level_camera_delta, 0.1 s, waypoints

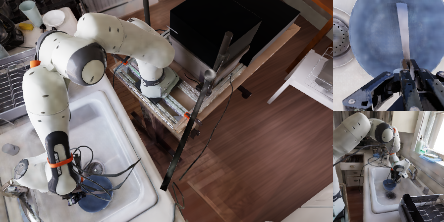R -388 1010 55, 28 94 -18, 31 -26 -92, 9. Camera 918, 0 90 43, 100 0 0

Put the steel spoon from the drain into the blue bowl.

R493495494499500503521
